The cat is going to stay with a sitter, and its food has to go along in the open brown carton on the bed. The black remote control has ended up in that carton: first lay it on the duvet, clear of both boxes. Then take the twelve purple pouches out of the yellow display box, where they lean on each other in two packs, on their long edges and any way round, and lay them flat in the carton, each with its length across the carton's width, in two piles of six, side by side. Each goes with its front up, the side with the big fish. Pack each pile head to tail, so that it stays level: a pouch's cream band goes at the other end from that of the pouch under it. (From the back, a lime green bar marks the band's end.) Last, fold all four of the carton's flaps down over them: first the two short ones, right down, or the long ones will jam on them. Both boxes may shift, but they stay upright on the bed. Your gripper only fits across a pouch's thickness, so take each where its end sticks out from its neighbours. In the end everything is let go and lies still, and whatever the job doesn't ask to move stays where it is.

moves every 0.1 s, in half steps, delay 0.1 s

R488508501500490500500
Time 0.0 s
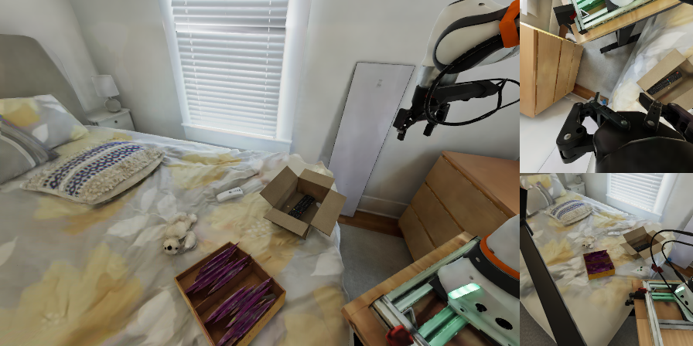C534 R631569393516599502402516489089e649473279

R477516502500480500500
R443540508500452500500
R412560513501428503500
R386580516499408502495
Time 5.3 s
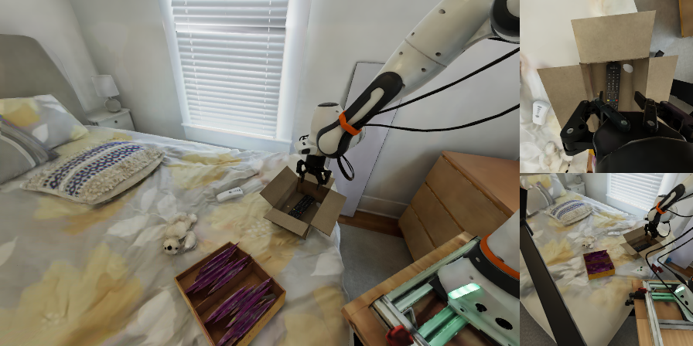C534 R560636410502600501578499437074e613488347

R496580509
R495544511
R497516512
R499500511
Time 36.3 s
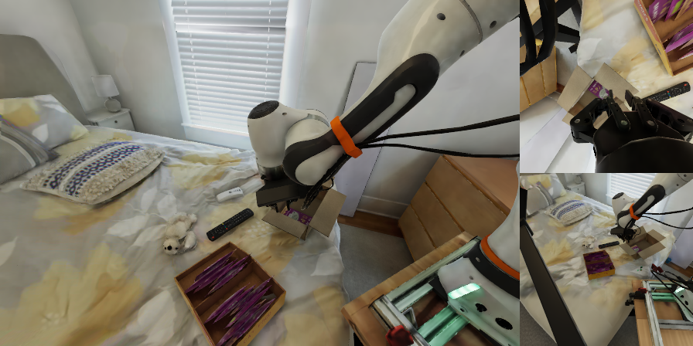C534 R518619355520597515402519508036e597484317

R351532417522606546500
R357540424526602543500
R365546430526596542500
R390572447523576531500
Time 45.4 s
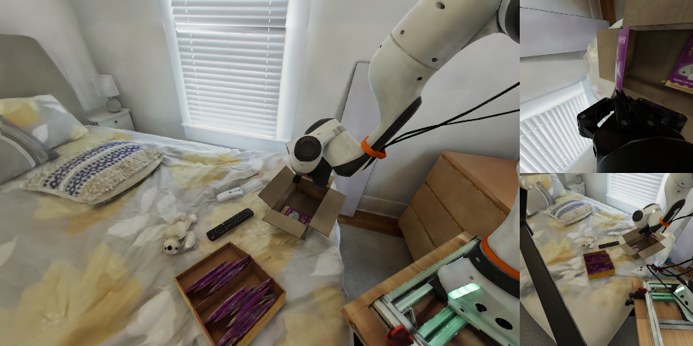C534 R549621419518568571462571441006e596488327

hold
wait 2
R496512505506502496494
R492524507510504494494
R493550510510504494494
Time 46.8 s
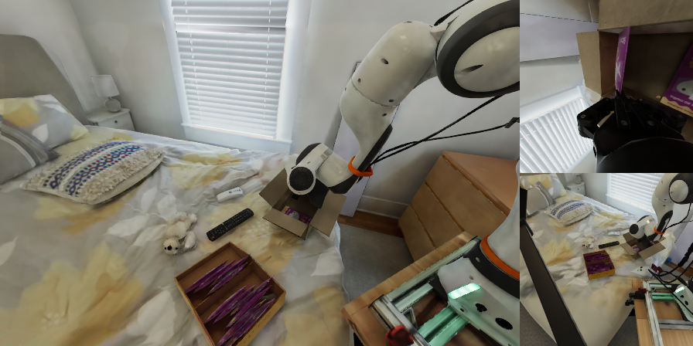C534 R552643419522565573463575445006e582502330

R479528507
R480518506
R482514505
R482516505
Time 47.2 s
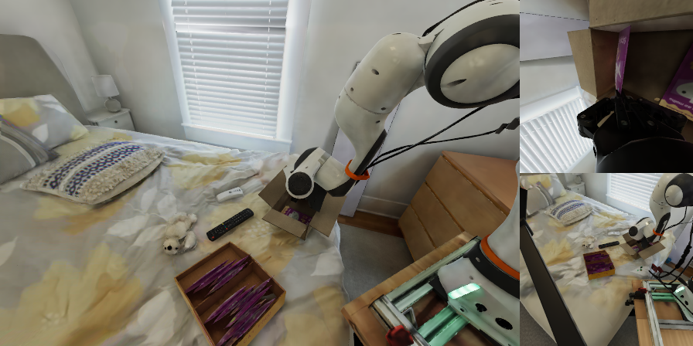C534 R552645420522564573463575445006e580505330

R485516504
R486516502
R490514502
R495508502500500500538
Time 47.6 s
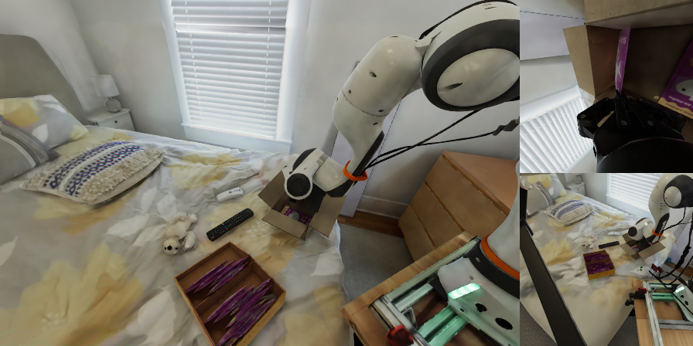C534 R550647420521564574462575446006e580506330

R498502504500500500538
R501498503500500500536
R504496502500502500527
R504496500500502500518
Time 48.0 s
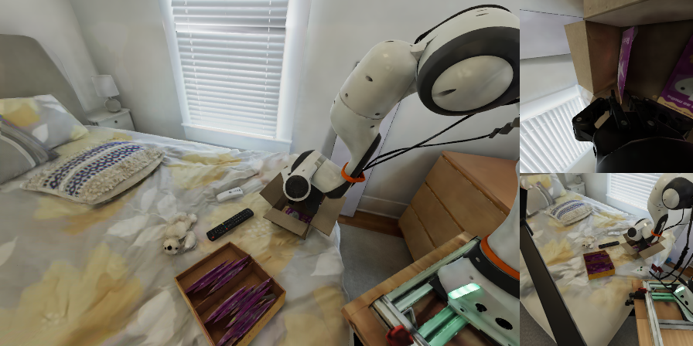C534 R549647420521564574463575446035e579507330

R506496501500502500509
R506496501
R506496501
R504496500
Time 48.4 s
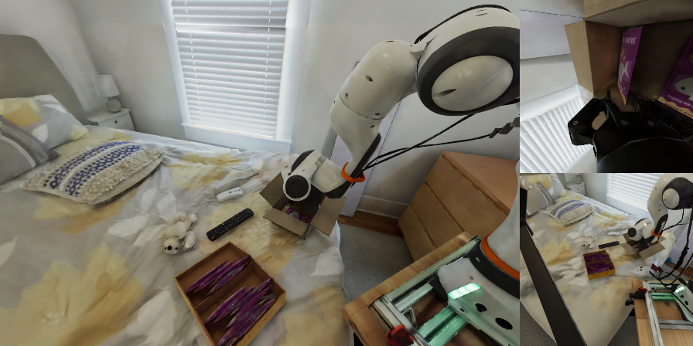C534 R549647420521564574462575446044e579507331

R504496500
R503496499
R502496496
R502496496
R494482486
R484466472
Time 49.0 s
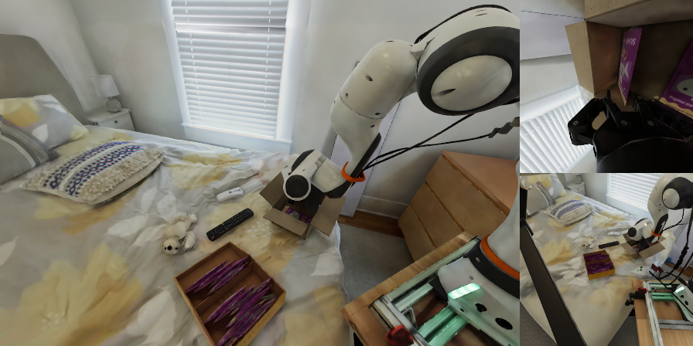C534 R549647421522564574462575446044e579506330

R484418468
R490376466
R492340461495496497500
R492322452490492497500
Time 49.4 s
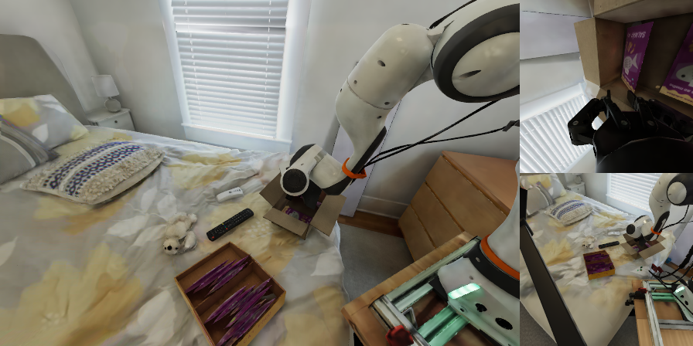C534 R545634419521563575461576448044e585499328

R465362407480480499500
R437408368471466499500
R407462329462454500500
R388500308457446497500
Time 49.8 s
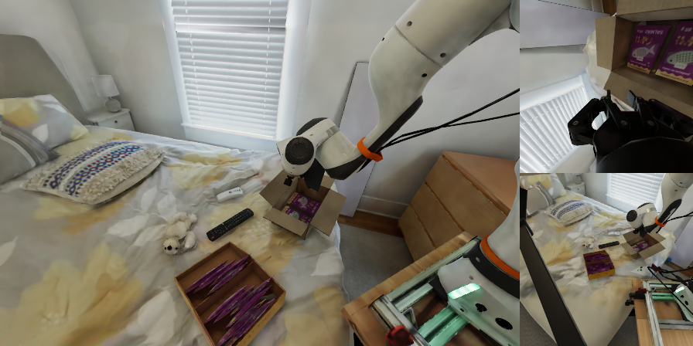C534 R537616410512568572466571439044e596486323

R377518305454442493500
R372522309455438492500e503496490
R367522316458436491500e491504496
R364518321461434492500
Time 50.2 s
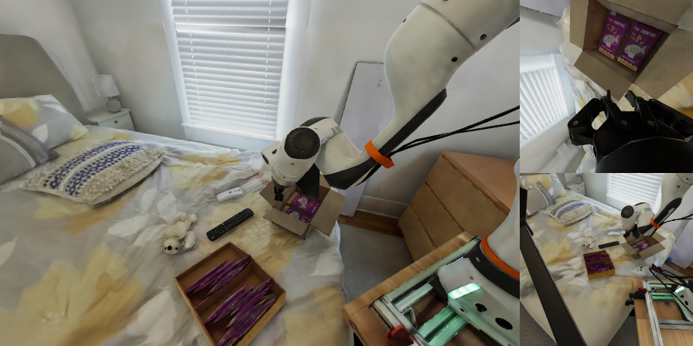C534 R516617377494583555491554417044e599483319

R358516329464434496500
R352518333468434498500
R348526333469434500500
R344532331470436503500
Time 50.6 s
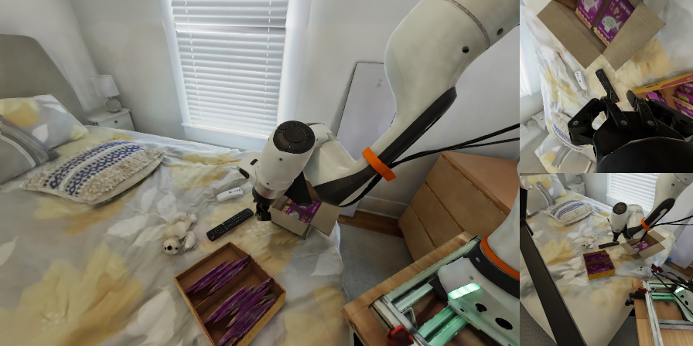C534 R497616351481591537521541411044e597484318

R339538331470436508500
R337538332468438511500
R335542331468438511500
R334544333467440513500
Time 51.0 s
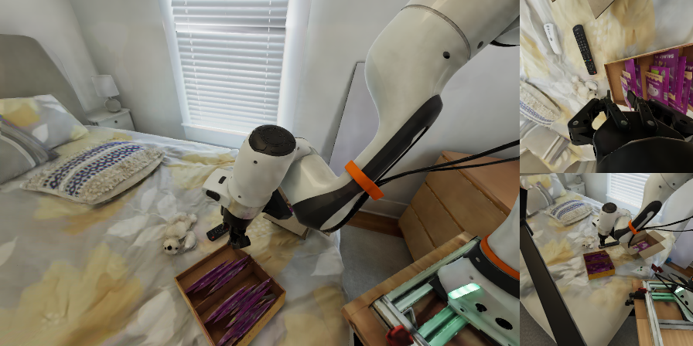C534 R477618324470594516547530417044e589491320

R356572361471452510500
R378602390473462509500
R413610436481476507500
R440604464487486505500
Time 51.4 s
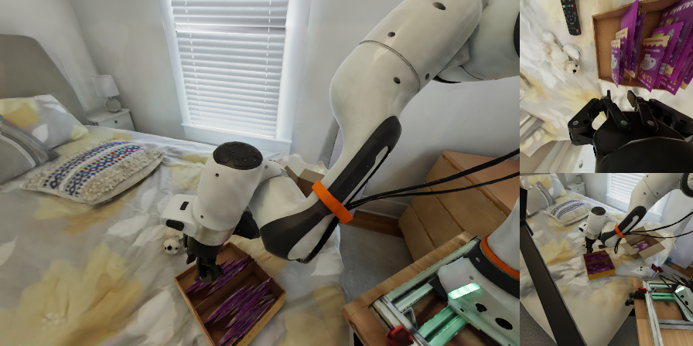C534 R463624307466594501562523425044e581501324

R459574484491492505500
R467544491495494506500
R475522492497496505500
R478514494497496505500
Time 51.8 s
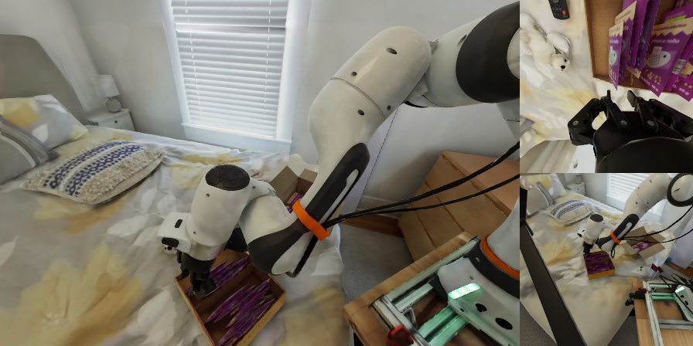C534 R458633305466594496565520426044e575510326

R484512492
R486516491
R488516492
R490516493
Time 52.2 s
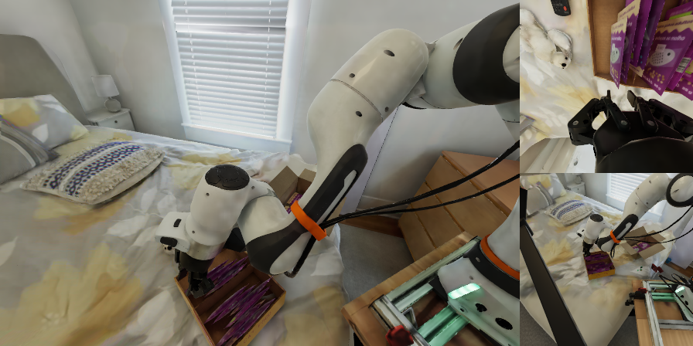C534 R457634305464593495565521427044e575512327

R493510497
R495504497
hold
R499496502
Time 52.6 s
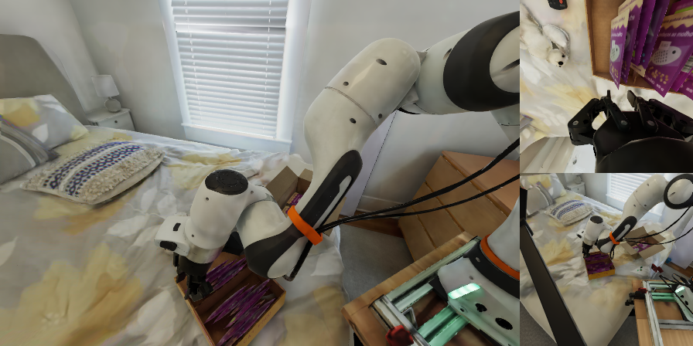C534 R456635304464593493566521428044e574513327

R503496504
R505498504
R505498504
R505496503
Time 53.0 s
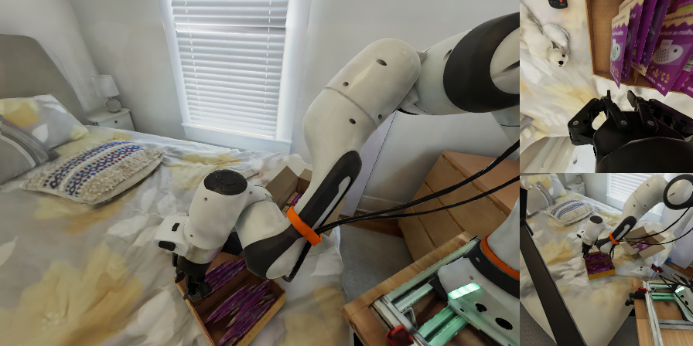C534 R456635304464593494565521427044e573513326

R504496502
R504496500
R504496500
R504496500
R504496502
R504498502
R506498501
R506500501
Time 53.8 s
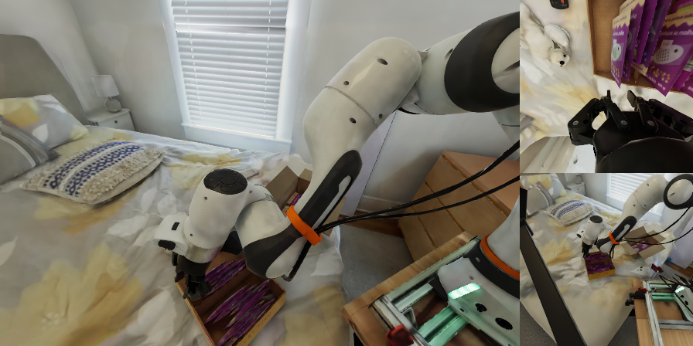C534 R456635304463593494565521427044e573513326

R507502499
R507502499
R504500500
hold
hold
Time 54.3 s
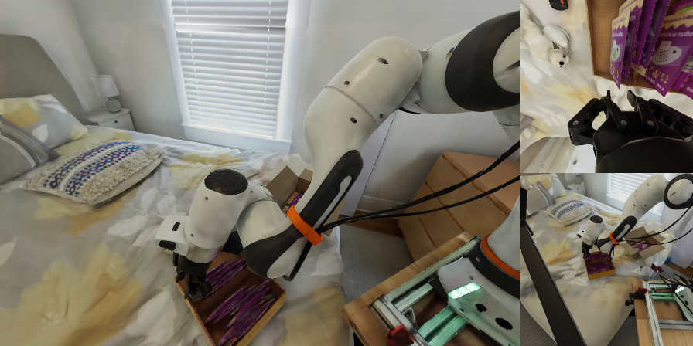C534 R456635304464593494566521427044e574513326

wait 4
R503510499499498497500
R503518499495498496500
R500528500495498496500
R495536502
R489542499
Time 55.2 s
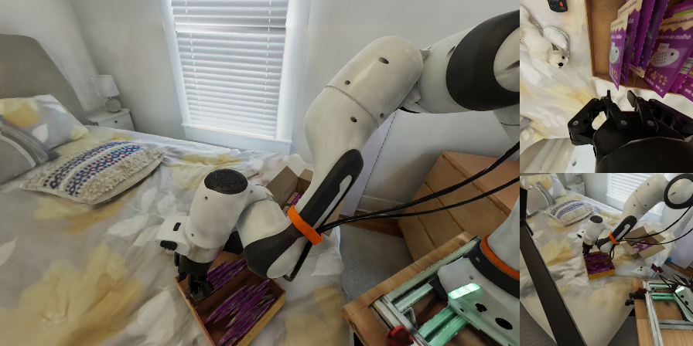C534 R457636304465593494566520428044e574513326

R485544499
R478538500
R473530500
R463526511
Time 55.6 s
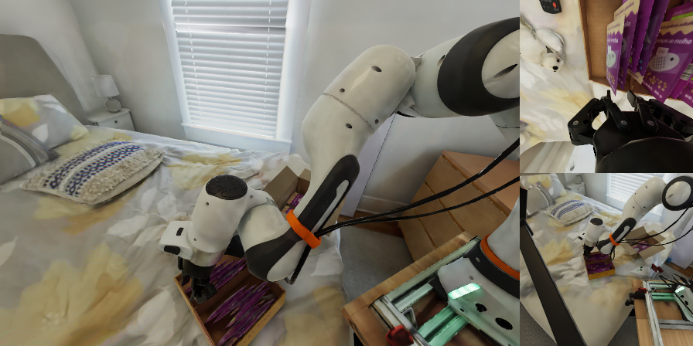C534 R458640304467594493567518428044e573515327

R455524520
R452522526498498504477
R454522527499498502477
R462522519497500501480
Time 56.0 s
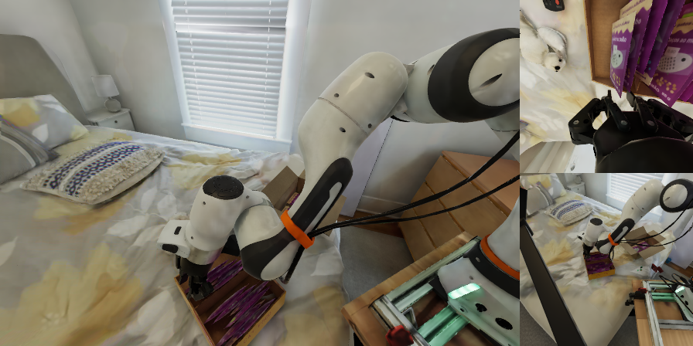C534 R455642307466594493567519428031e572518328

R469518509497500501489
R486518511
R500516518
R506516520
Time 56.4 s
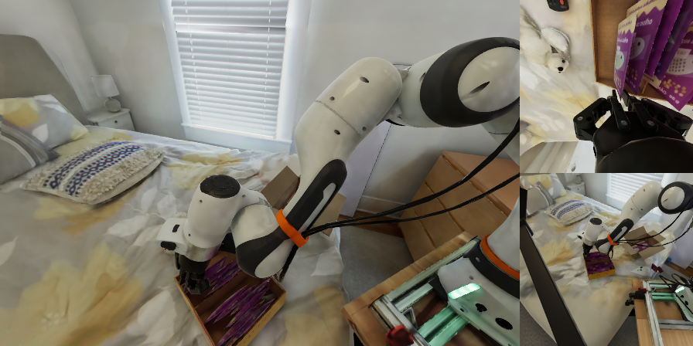C534 R454642309466594494567519428021e571520328

R509514522
R506512514497498501480
R502508505496498503480
R497504496496498503482
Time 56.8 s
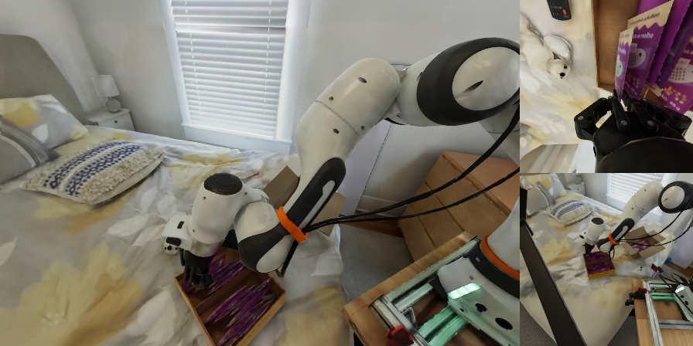C534 R456644312467594494566519427013e572520330

R496504494496498503487
R496504494496498503487
R496504494496498503487
R495504496
R495504496
R495504496
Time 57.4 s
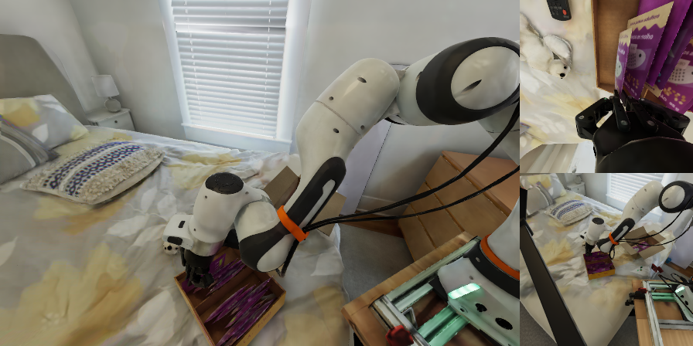C534 R456644312467594493567518428013e572520331

R495504496
R501488498
R506470501
R520424505
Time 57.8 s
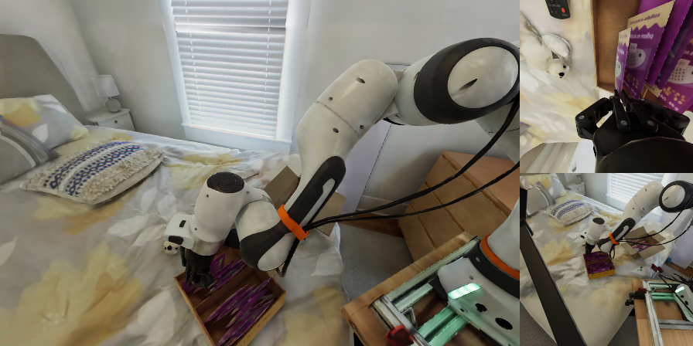C534 R456644312466594492567518428013e573519332

R533378509
R548330506
R563300504505500498490
R590320526512510493490
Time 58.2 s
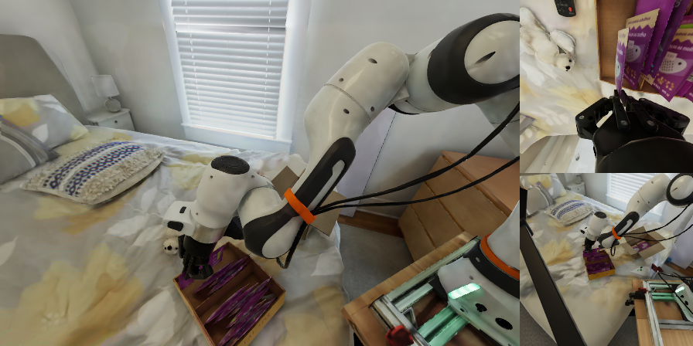C534 R456626311462592489566519428013e579510334

R612354550517518488490
R639412598523536484490
R655454635526550484490
R663478663528560483490
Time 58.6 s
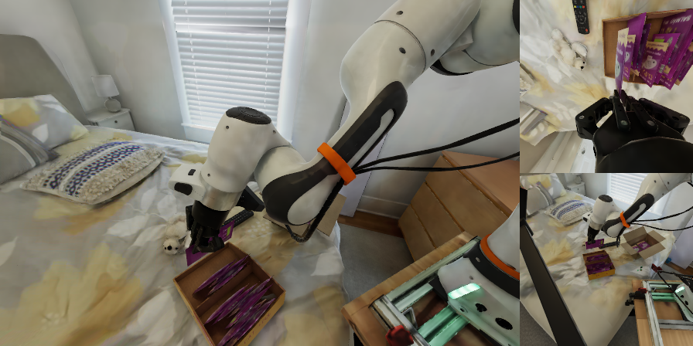C534 R469610320464593499560522423013e591494331

R662484679530564484490
R658480679530566488490
R653474676531568491490
R649468670532568493490
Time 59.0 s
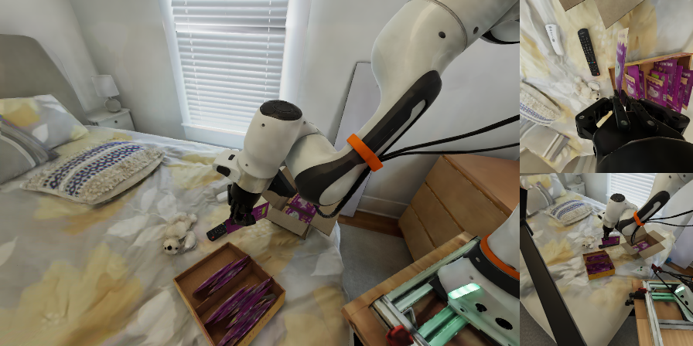C534 R487612342472595517541528413013e600485328

R648466667533568496490
R644464665535570501490
R642464666536570504490
R640464665539570506490
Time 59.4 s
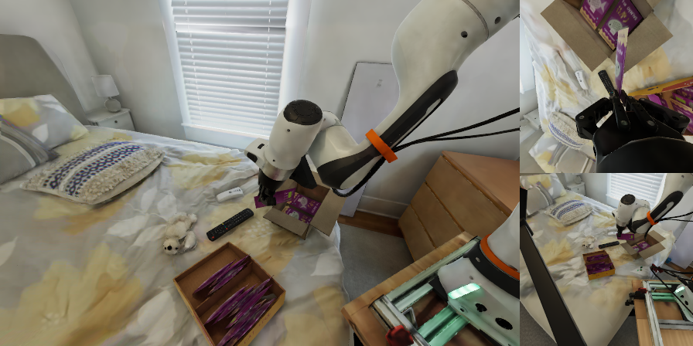C534 R507612367483591537514540409013e606481325

R637464666540570508490
R635462665545568508490
R633462666548566507490
R627470659548562506490
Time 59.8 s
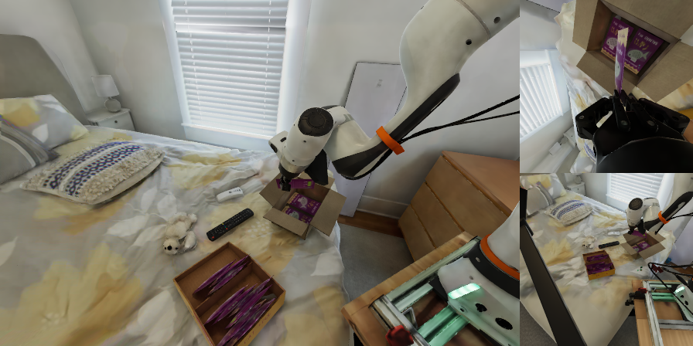C534 R527611391496583556486555418013e609479326

R619478653547558503490
R589512619538546500490
R560544591530536501490
R524548561521524502490
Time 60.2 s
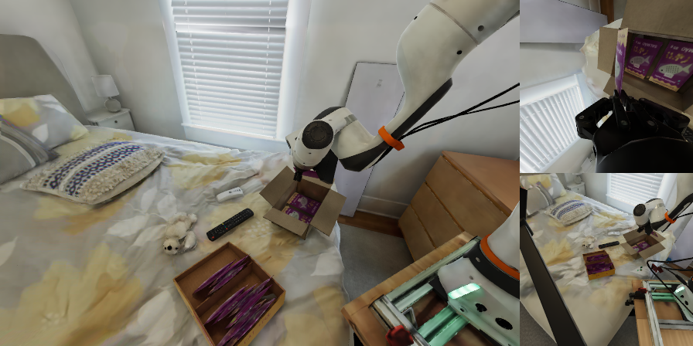C534 R546613410512572569468568434013e609481329

R501542545517516502490
R489514537515510501490
R486490533514508502490
R489474532514506502490
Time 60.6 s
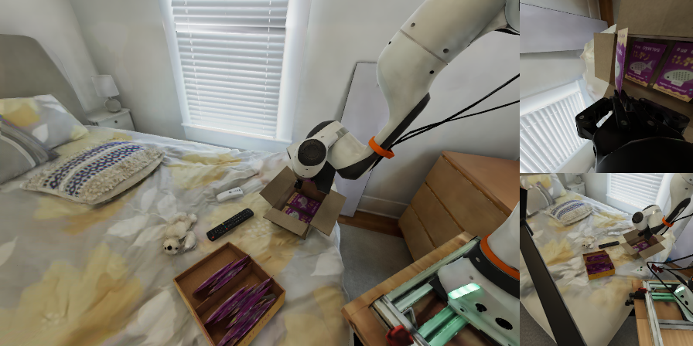C534 R549623413516570570465570438013e603485333

R491468531514506502490
R494468530514506502490
R496468531514506502490
R495474524513506502490
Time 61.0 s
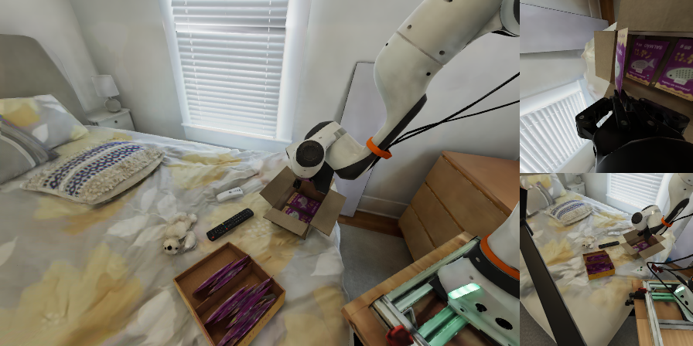C534 R548622414517568571464571440013e602486333

R498482514508504502490
R499492506
hold
hold
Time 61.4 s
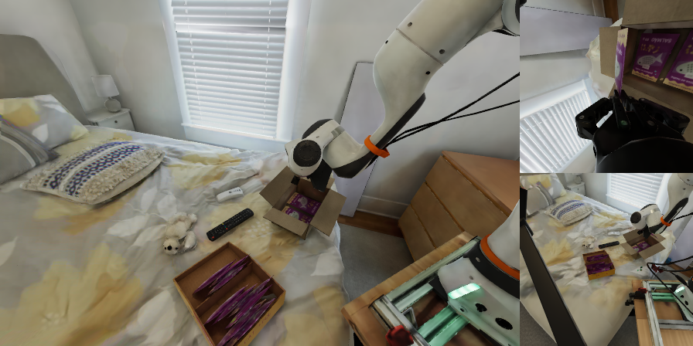C534 R547619417517565574462574444013e601486332

hold
hold
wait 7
R503512499501502503490
R505522503505502504490
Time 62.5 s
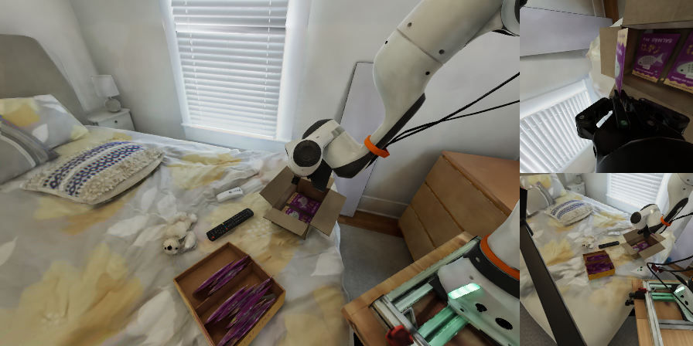C534 R547619417518565574462574444013e601487332

R506544505505504507490
R507562508507506508490
R507584508505504504490
R500598509
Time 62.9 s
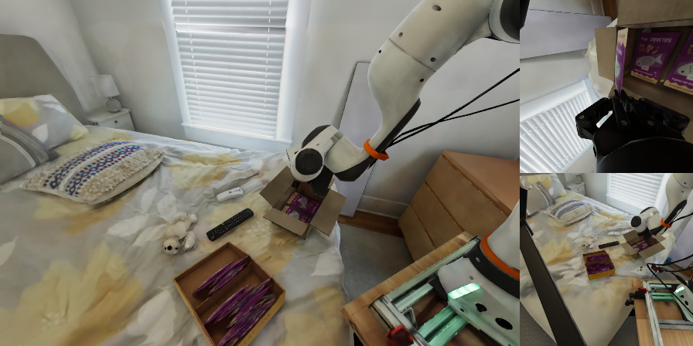C534 R549626417517564575459574447013e597490334

R492602512
R488602512
R486582511
R488562507
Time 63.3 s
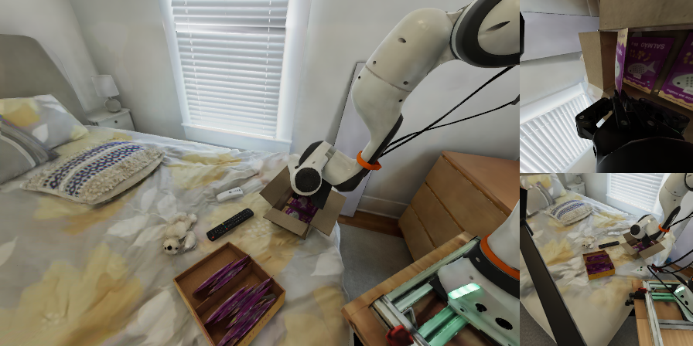C534 R551640417517563575459574447013e591497338

R488534507
R485514508
R485502508
R488496507
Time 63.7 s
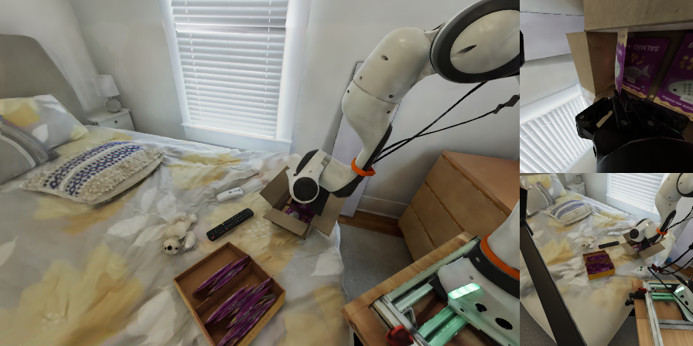C534 R551645417518563575459574447013e588501340

R490498506
R491498505
R492500503
R493502501
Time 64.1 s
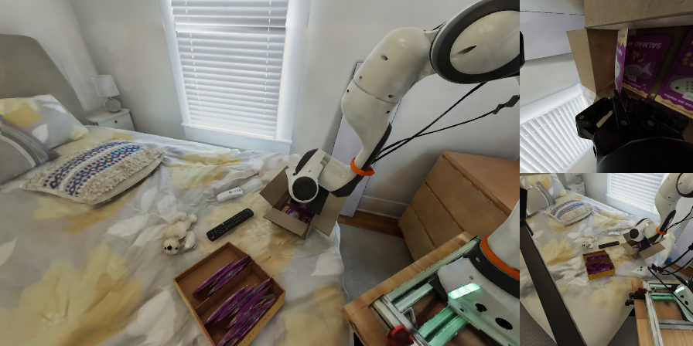C534 R550644418517563576459575448013e588501340

R496504500499500502531
R500504500499502502531
R500504500500502500531
R500502500500500500522
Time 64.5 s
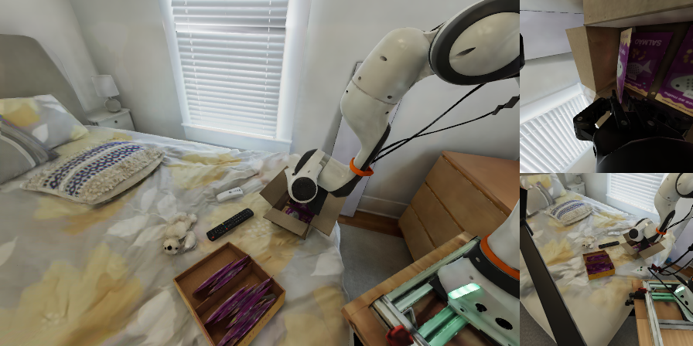C534 R549644418517562576459575448027e588502339

R501502498500500500512
hold
hold
hold
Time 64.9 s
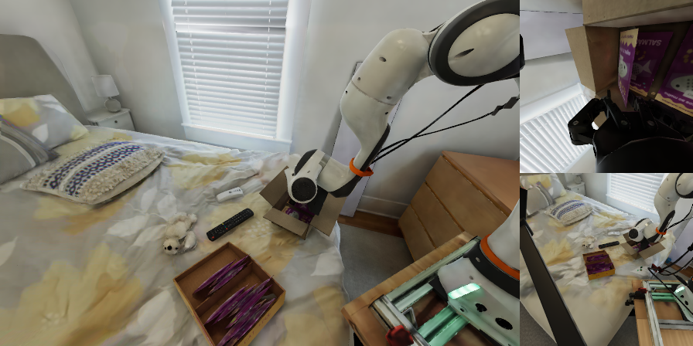C534 R549645418517562576458575448044e588501339

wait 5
R494488488
R488476479
R487436476
R490396475
R495352473498502499500
R504324469495500497500
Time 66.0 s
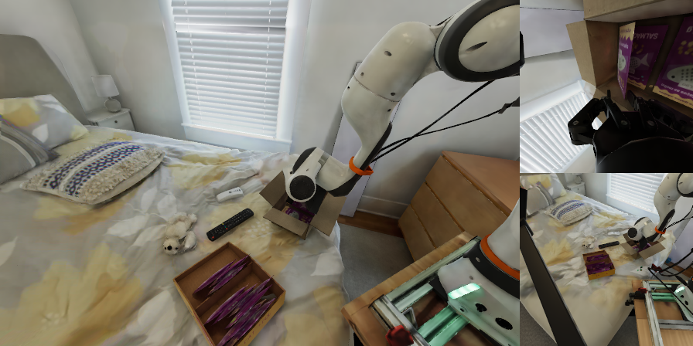C534 R545639416515562577458574448044e589499337

R488344437487488498500
R473376405479476498500
R445430362468464498500
R425468337462454495500
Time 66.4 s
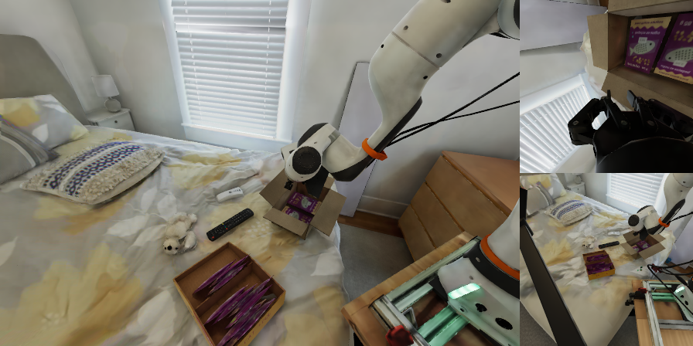C534 R537618408506568573461569439044e600486329

R411490326460448492500
R405500325459446489500
R402502330461444488500
R398500335464442487500
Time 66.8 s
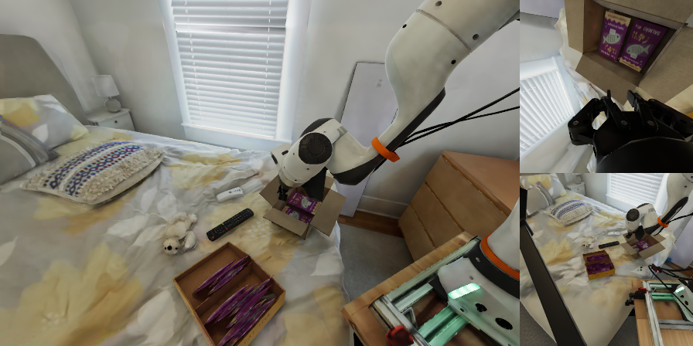C534 R520619382490582557482555418044e603482325

R393498339468440489500
R387498343471438491500e486512511
R382502345473436491500e475522519
R378508348474438494500
